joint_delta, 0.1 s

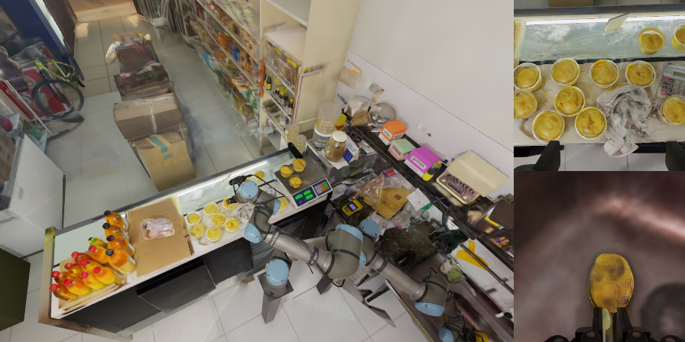R joints -240 -190 -38 -50 133 -100, -628 -725 -396, 42 -57 -71, -80 -59 -1, 15. L joints -46 -54 -111 -85 73 40, 373 364 425, 48 1 -88, 1 -100 -1, 88. Camera -321 567 1529, 58 -26 -77, -41 -91 0

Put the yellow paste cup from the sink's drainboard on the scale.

R500527469507500500500
